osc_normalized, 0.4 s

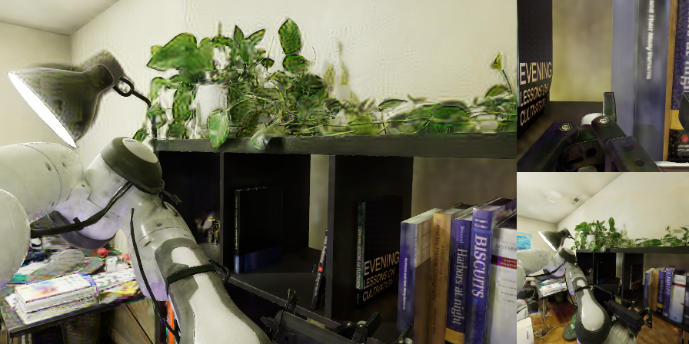R 531 -242 77, 96 -3 26, -3 -100 1, 48. Camera 23 -448 346, 72 69 -7, 70 -72 1

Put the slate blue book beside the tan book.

[0.002, -0.001, -0.006, -0.004, 0.006, -0.007, 0.99]
